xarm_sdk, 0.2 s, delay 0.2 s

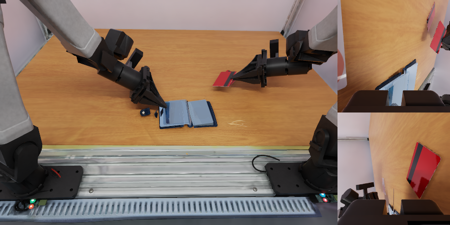R 319 -202 54, 37 86 -36, -14 -34 -93, 0. L 221 27 29, 3 -81 -58, 5 -58 81, 0. Camera -196 31 425, 70 -3 -71, -3 -100 2
right.set_servo_cartesian([318.9, -201.9, 54.0, -111.2, -0.2, -23.0])
right.set_gripper_position(0)
left.set_servo_cartesian([221.4, 27.2, 29.2, 125.8, 1.4, 3.2])
left.set_gripper_position(0)

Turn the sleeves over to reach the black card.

right.set_servo_cartesian([368.8, -239.6, 42.3, -112.4, 1.5, -34.2])
left.set_servo_cartesian([216.7, 28.4, 23.5, 126.1, 1.7, 2.0])
